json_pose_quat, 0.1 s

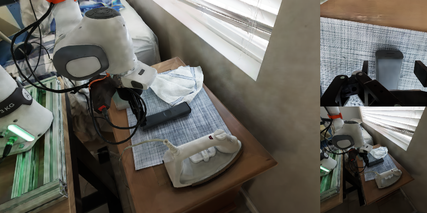R 320 -81 66, 0 0 -100, 5 100 0, 71. Camera 280 -498 542, 19 65 -73, 90 -41 -13
{"arm": {"position": [0.320, -0.081, 0.066], "rotation": [0.002, 0.024, 1.000, -0.001], "gripper": 0.071}}

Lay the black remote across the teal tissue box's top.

{"arm": {"position": [0.319, -0.079, 0.029], "rotation": [0.000, 0.028, 1.000, 0.003], "gripper": 0.072}}
